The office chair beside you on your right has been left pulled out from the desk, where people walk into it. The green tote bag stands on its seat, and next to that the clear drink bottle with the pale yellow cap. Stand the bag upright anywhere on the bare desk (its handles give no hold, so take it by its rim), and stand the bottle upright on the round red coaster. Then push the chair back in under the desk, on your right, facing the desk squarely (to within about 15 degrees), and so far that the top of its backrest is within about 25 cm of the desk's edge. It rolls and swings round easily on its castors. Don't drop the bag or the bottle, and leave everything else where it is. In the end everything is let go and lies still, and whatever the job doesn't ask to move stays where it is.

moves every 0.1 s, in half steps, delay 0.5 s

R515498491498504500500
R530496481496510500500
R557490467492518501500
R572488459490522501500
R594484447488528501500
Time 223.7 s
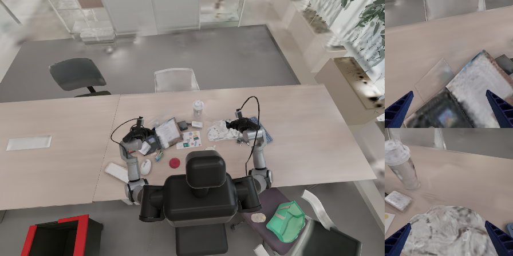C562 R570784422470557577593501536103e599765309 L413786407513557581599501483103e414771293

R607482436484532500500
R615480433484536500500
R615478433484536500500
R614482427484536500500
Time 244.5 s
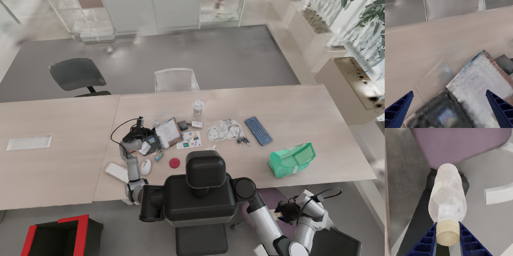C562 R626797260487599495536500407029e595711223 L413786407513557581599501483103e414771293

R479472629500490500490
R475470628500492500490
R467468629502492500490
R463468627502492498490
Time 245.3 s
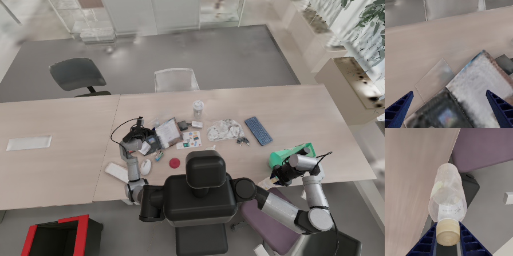C562 R619777308487599492546499411029e621698253 L413786407513557581599501483103e414771293

R421470607502494500490 L594490447509522493500
R410474598502494500490 L609488438511526491500
R394478580502494502490 L615490433513528491500
R385480569 L617488433513528491500
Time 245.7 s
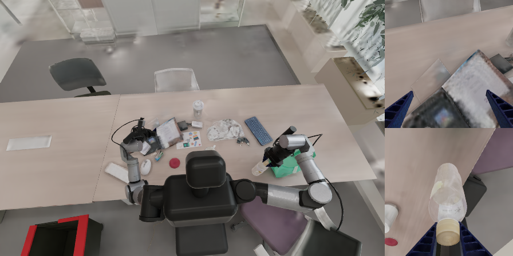C562 R610771333488599492550499413029e626694277 L417786405517555582598501479103e415772290

R374484550500496500490 L619488431513528491500
R368488537502494500490 L619488431513530491500
R365492523502494500490 L617488431511530491500
R364494515500494500490e433470568 L617488431511528491500
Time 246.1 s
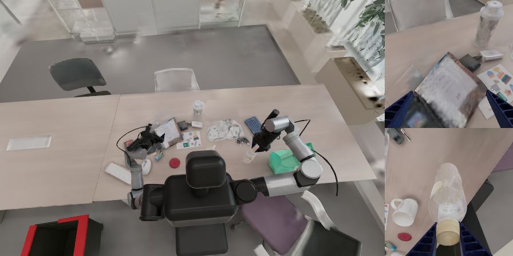C562 R593766353489599492552499415029e623691301 L437784394533548581593498463103e419776280

R362494512500494502490e423466567 L619486431513528491500
R368494515 L619486431513528491500e504494456
R378496514500498500490 L609488436511526491500e493490465
R382494512500496500490 L603492438509526493500
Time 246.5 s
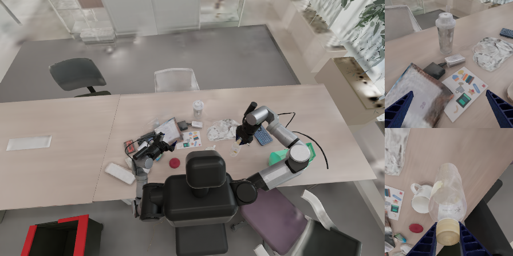C562 R568764363489599492554499416029e613687318 L461781380553538576583497444103e425780268

R404494513 L583492450507520493500
R423494510 L566490460507516493500
R451496505 L541494474504510496500e488494497
R466494503 L526496484502506498500e480494502
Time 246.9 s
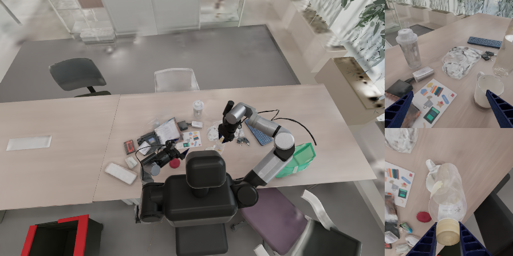C562 R541763366489599491556499417029e599683331 L485778367569528567570499429103e429780260

R486496503 L513500493
R492496501 L504498498
R496496500
R496496500
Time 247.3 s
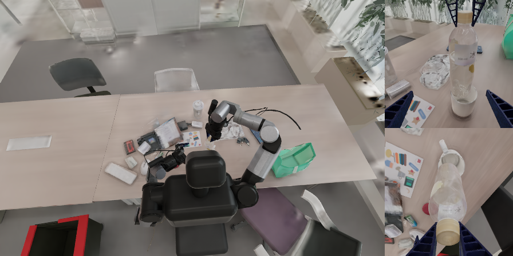C562 R523763368489599491557499418029e586682338 L500777357578521558560500420103e431780256

R496496500
R496498500
hold
hold
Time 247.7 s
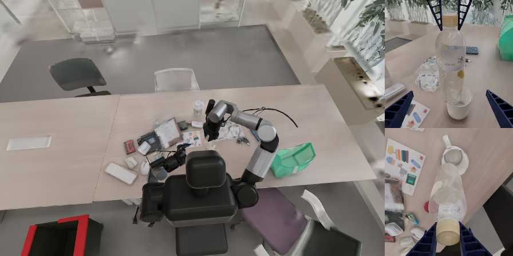C562 R521763368489599491557499418029e583682339 L503776356580521557558500419103e429779256

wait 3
L513504509
L526506517
L545512529
L559516538e521514554
L568518543e518512564
L572520545
L563516538
L551512531e509502549
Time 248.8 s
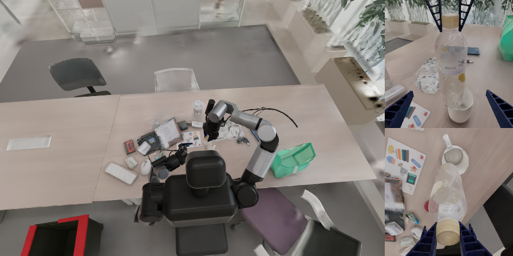C562 R520763368489599491557499418029e583682340 L506777359579521557558501419103e431780260

L534510521e488496541
L521510510
L510508503498502500460
L504504500498500500460
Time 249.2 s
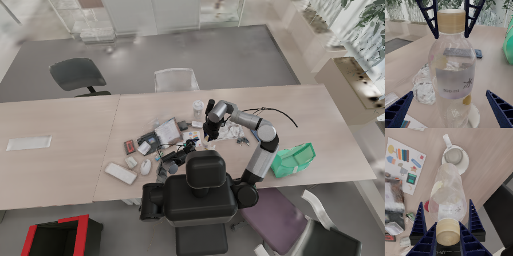C562 R520762368489599491557499418029e583682340 L519780368579521557558501419103e436783270

L502500500500500500460
L502500500500500500460e496498504
R502500496 L500502500500500500460
L500502500500500500460
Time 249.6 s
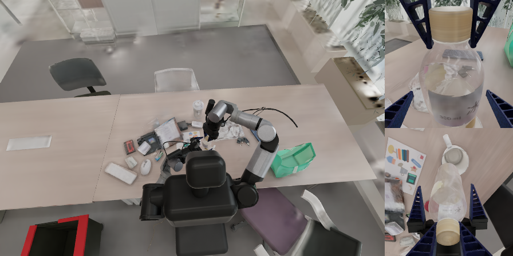C562 R520762368489599491557499418029e583682340 L525782371580520557558500419097e437783277

L500502500500500500460
hold
hold
hold
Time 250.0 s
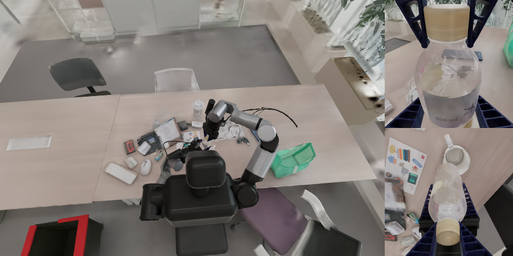C562 R520762368489599492557500418029e583682339 L525782371580520557558500418062e436783278

hold
R500500498500498500540
R500500498500498500540
R500500502500500500538
R501502506502500500519 L502492500
R502502504502500500505 L502492500
L502494500
L502496498
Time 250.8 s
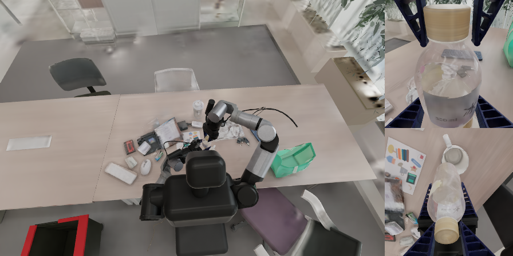C562 R520762368489599491557499418043e583682339 L525783371580521557558500418062e436783278

hold
R518500500 L484502496500496500490
R534498499500498500500 L469508493500492500490
R563496496500494500505 L441516486500486500490
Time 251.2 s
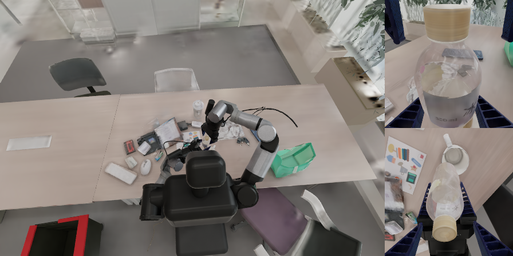C562 R520762368489599491558499418071e583681339 L525783372580521557558500419062e436783278

R581498492498492500505 L423520482500482502490e456486435
R605496490498492500507 L400528476500476502490e450476415
R620496488500490500505 L386530471500472502490
R630494489500490498507 L379540468498472500490
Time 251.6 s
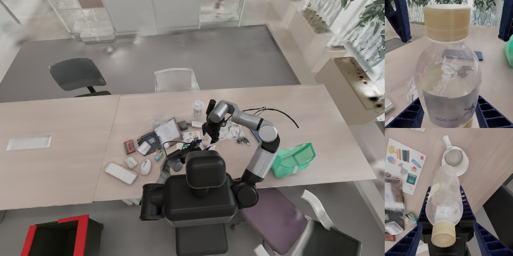C562 R522762368489599492558500418071e585681338 L523782371579520558559499419062e435783275

R630496487498490498505 L379542468500474500490
R628496483498490500507 L381552468500476502490
R629498479500490500505 L383556468498480502490
R626502468500488500506 L394558471498484504490
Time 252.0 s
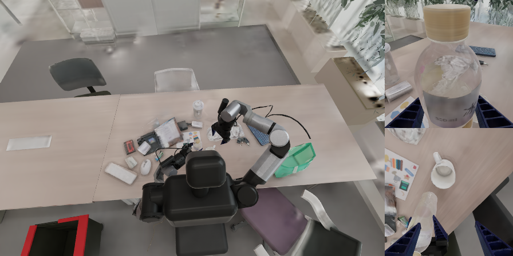C562 R541761367489599491563500422077e597682332 L506786367570520569570500429062e427779262

R625506458500486500500 L410556473498488504490
R620512446500484500505 L434548477498492502490
R613516435498484500500 L449538485498494502490
R602520422498482500500 L471522491
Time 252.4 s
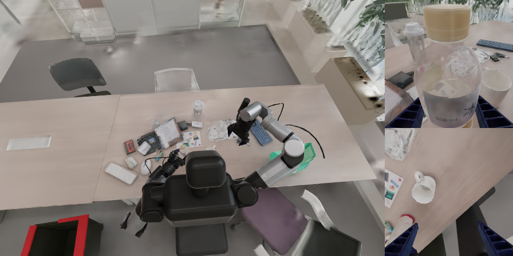C562 R567759364490599491570500429085e611685320 L482794361557519580582500442062e415768246

R595524413500480500500 L480516494
R584528402500478498500 L490508497
R577530397500478498500 L496504498
R565534392498478500500e510550395
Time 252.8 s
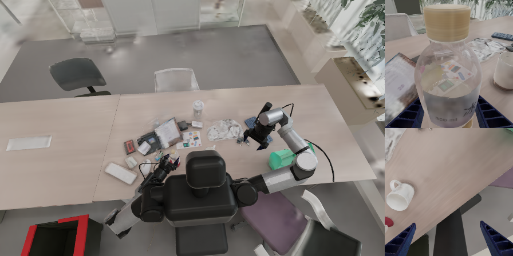C562 R593761355491599490578501437090e621689305 L465804357549520585586499450062e400756247

R559536387498480500500e501550392
R551536388502478502500
R554536385500478500500
R550538384500478500500
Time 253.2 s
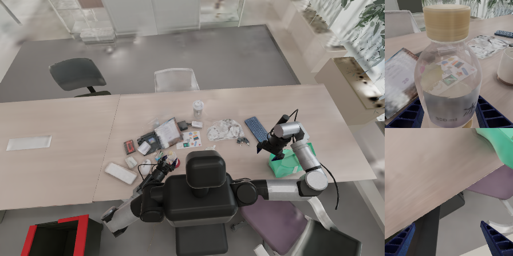C562 R612766337494599490587500450091e626695285 L462806356549521585587499451062e397753249

R546540384500478500500e454500399
R540546383500480500500e445488406
R540548381498480498500
R530556382500478500500
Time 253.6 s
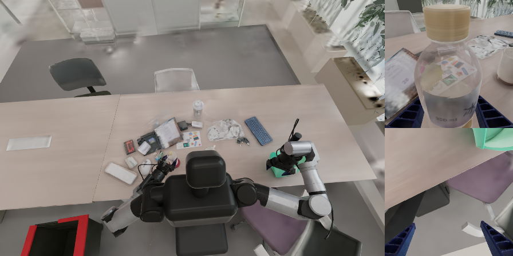C562 R625773315496599489594500466091e626703263 L462806356549521585587499450062e397753249

R522560384500478500500
R513566385500478500500e432510435
R509570388500478500500e433512445
R501574388500478502500
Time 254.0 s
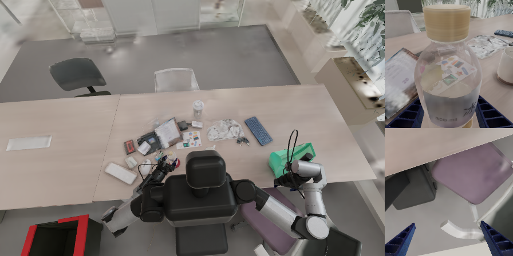C562 R635782291498599490598500482091e616706243 L462806356549521585587500450062e397753249

R495578391500480502500
R488582394500480500500
R482584396500480500500
R478584397500480502500
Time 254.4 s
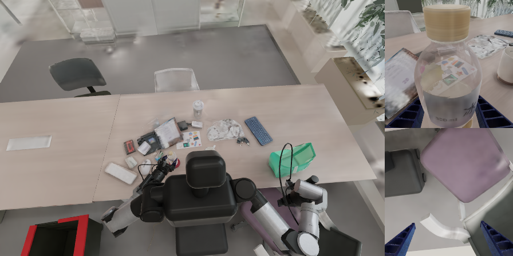C562 R640795268501600490600499501091e603710228 L462806356549521585587500450062e397753249

R478586399500480502500
R476586401500480500500e589378553
R470580380496478502500e647382603
R451582365492472501500e657446624
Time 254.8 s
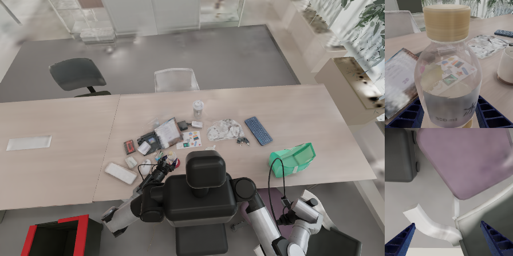C562 R640811246502600491598499518091e591713220 L462806356549521585587500450062e397753249

R441580341490468501500e617514596
R435564341488466499500e536546522
R433552363490464499500e458556456
R434538413494478499500
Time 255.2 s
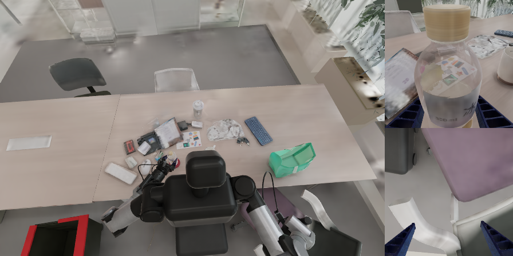C562 R636828232504600495595498532091e593708222 L462806356549521585587500450062e397753249

R456528459498486498500
R476516476500492498500
R486508481500494498500
R497504494
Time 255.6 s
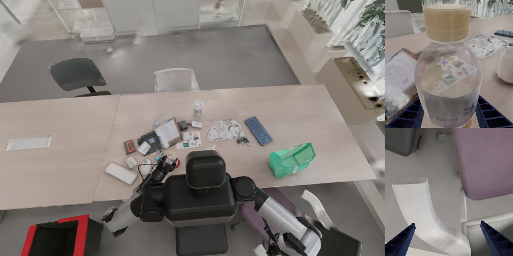C562 R626842209505599491586500551091e607707232 L462806356549521585587500450062e397753249

hold
R504500500
hold
hold
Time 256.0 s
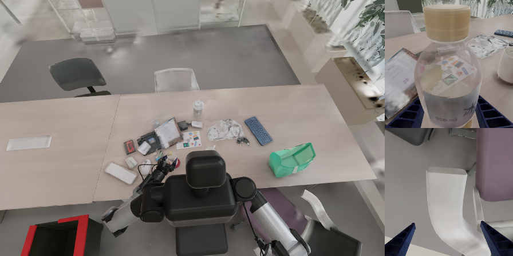C562 R616848199507599491580500560091e596713223 L462806356549521585587500450062e397753249

hold
hold
L502512502
L504524504
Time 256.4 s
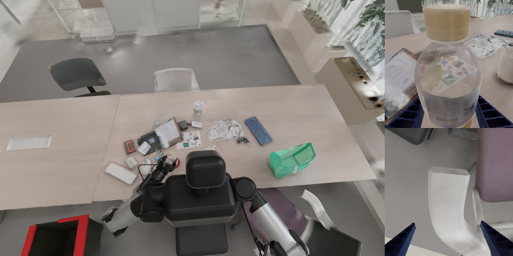C562 R616848199507599491580500561091e595714223 L462806356549521585587500450062e397753249

L504532504
L504530502
L504526502500498500490
L502520500
L502510500500500500540
L502504500500500500540
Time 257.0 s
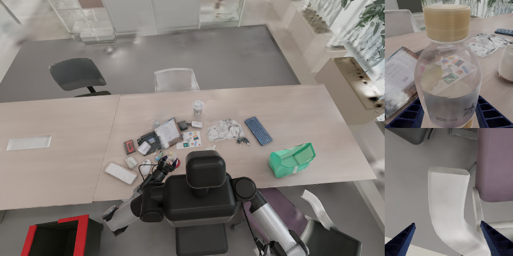C562 R616848199507599491580500561091e595714223 L462809356549521585587500450062e398754251

L502504500500500500537
L500506498498500500517
L500508498
L500508496
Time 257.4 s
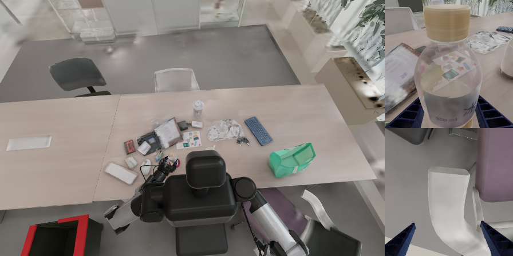C562 R616848199507599491580500561091e595714222 L462813357548521585587500451064e399756252

L500506498
L500506498
L500504498
hold
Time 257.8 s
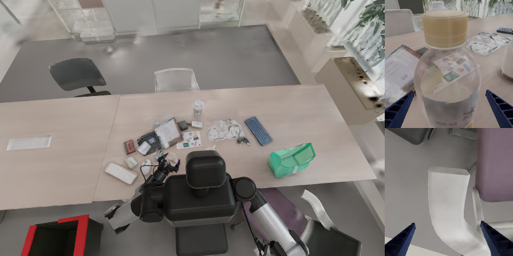C562 R616848199507599491580500561091e595714222 L463813357548520586587501451103e399756252

hold
hold
R500516498 L491496485
R502532496 L485492470
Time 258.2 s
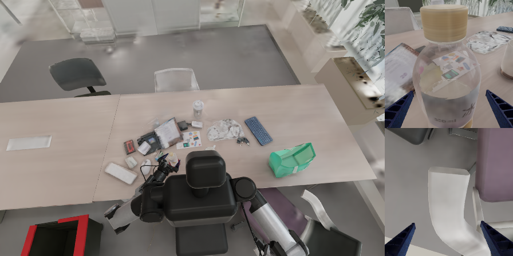C562 R616848199507599491580500561091e595714223 L463813357548521585587500451103e398756252

R502552498500502500500 L471488447
R503564494 L464484432
R500564496 L464488432
R502560496 L470488441
R500542496 L480492460
R502526500 L488496475
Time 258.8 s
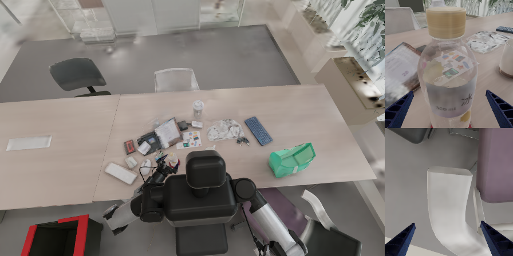C562 R617852198508599490579500561091e596718223 L460812353548520585587500451103e397753251

R502510498498502502494 L495496487
R502504502500502500494 L499498494
R504500502500500500488e492500495
R500500500500500500488
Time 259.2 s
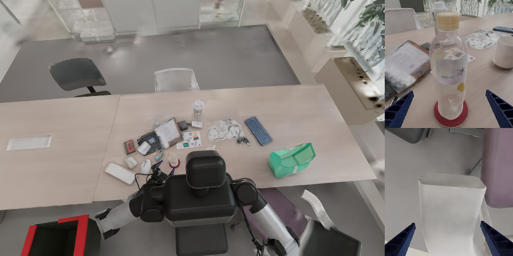C562 R617864197508599490580500560091e598730227 L453810341548521585587500451103e392742247

R502500500500500500488
R500500500500500500488
R504500502500500498488
R502500502500500500488
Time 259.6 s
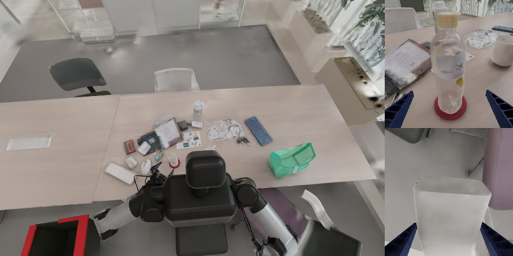C562 R617866196507599490580501560085e599734228 L452809339548521585587500451103e391740247

R498500500502502500488
R498500500500500500494
R500500500500500500494
R500500500500500500494
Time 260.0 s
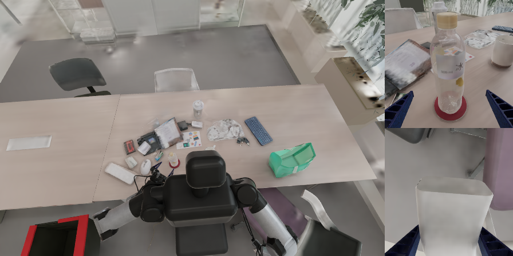C562 R617866196507599490580501560069e598734228 L452809339548521585587500451103e391740247

R498500500500500500504
hold
hold
hold
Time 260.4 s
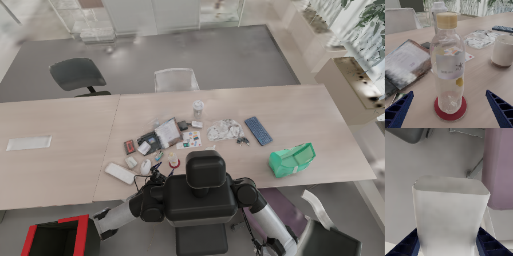C562 R617866197507599490580500560066e598734228 L452809339548521585587500451103e391740247

hold
R500500502
R499500506
R497500508
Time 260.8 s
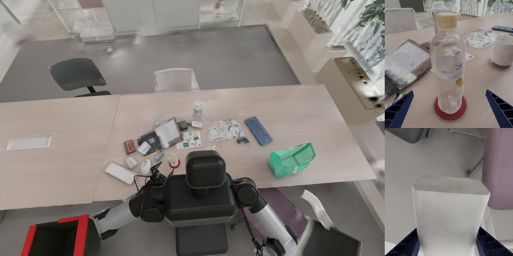C562 R617866197507599490580500560066e598733228 L452809339548521585587500451103e391740247

R499500510500502500500
R498500516502504500500
R498500524
R499502534502506500500
R500502540502508500500
R499502552506510501500
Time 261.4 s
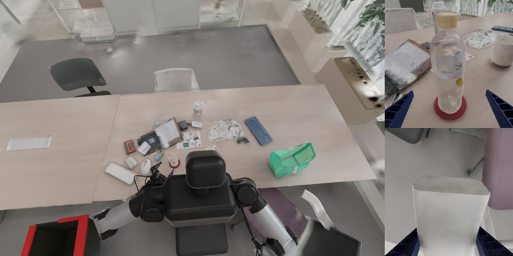C562 R617866197507599489581500559066e598733227 L452809339548521585587500451103e391740247

R498502562508510501500
R497502570508512501500
R499502574510512501500
R496502578512510501500e519494510
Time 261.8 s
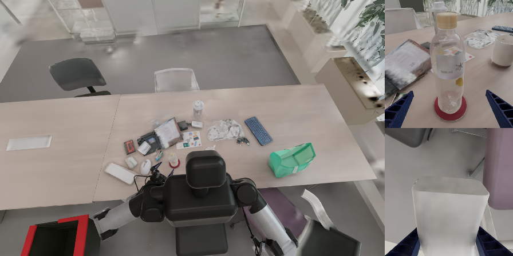C562 R615866200506599488583502556066e596732226 L452809339548521585587500451103e391740247

R496502578510508503500e521494512
R494502578510506503500
R495502576510508503500
R492502578512508503500
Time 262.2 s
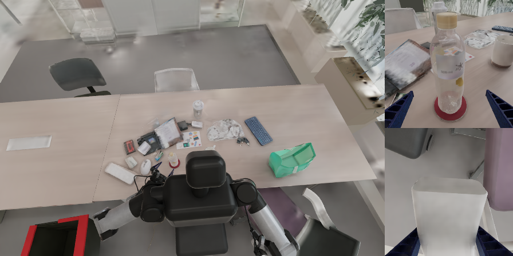C562 R613866210503599491587502550066e596730225 L452809339548521585587500451103e391740247

R492502578512508503500
R494502580512508501500
R494502584512508501500
R494502584512508501500
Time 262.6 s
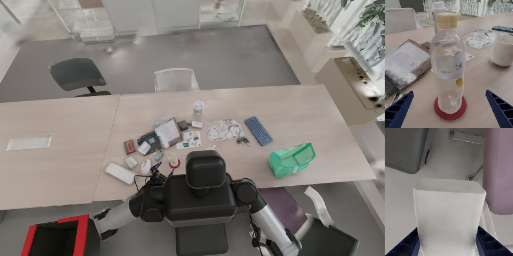C562 R611866222501600495590501544066e597729226 L452809339548521585587500451103e391740247

R492502584512508503500
R492502582512508503500e505512509
R492500582512508501500
R492500582512508501500
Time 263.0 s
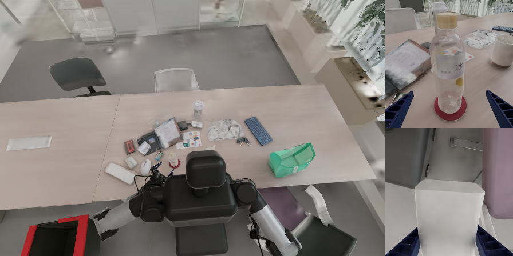C562 R609866234499600500593501538066e597730226 L452809339548521585587500451103e391740247

R500500500500500500500
R500500500500500500500
R509498473494502499500
R504500480
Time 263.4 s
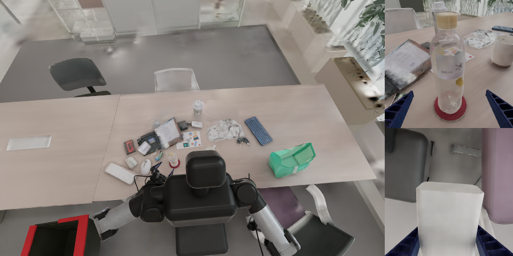C562 R607866245497600506595501533066e597732226 L452809339548521585587500451103e391740247

R503500486
R503500486
R503500486
R503500490496500500506
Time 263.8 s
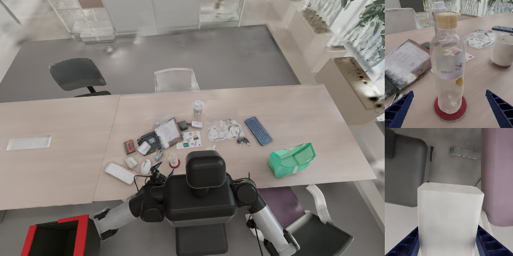C562 R606866248497600507595501531066e596732226 L452809339548521585587500451103e391740247

R503500492
R500500498498502500500
R499500506
R499500512502504498500
R496500518
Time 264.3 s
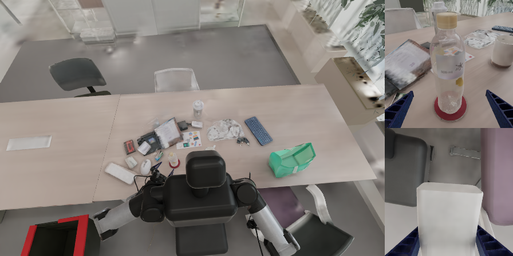C562 R606866248497600507595501531066e596732226 L452809339548521585587500451103e391740247

R495500530504506500500
R492500541504506500500
R491500555506506501500
R489500567508506501500
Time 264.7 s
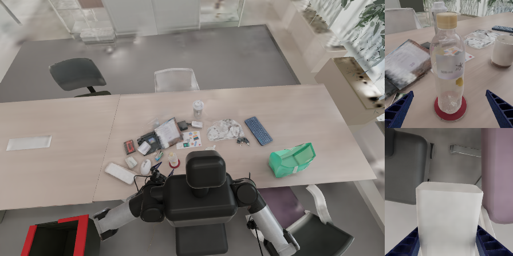C562 R606866247497600505595501530066e596732226 L452809339548521585587500451103e391740247

R491500571510508501500
R493500572510508501500
R493500570508506501500
R493500570508506501500
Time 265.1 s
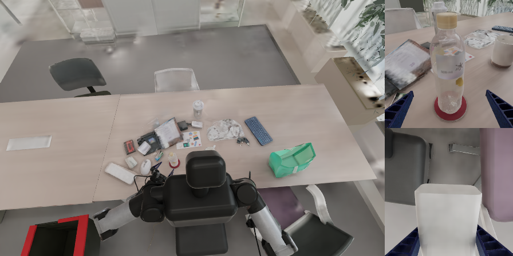C562 R606866249498600504596501527066e594734225 L452809339548521585587500451103e391740247

R491498567508506501500
R492498563508506501500
R495498554508504501500
R495498546508504499500
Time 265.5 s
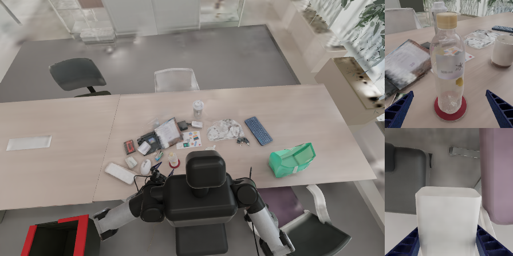C562 R604866259498600507598501522066e593737226 L452809339548521585587500451103e391740247

R496498538506504499500
R496498536
R499498528
R500498524
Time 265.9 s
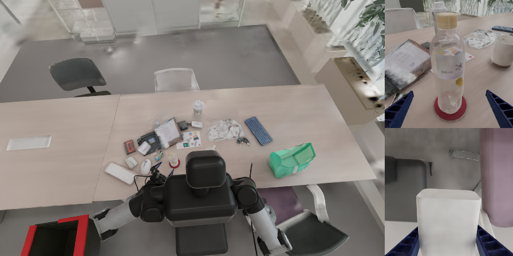C562 R602866267497600509598501517066e592741227 L452809339548521585587500451103e391740247

R500498518
R500498518
R500498518
R500498518
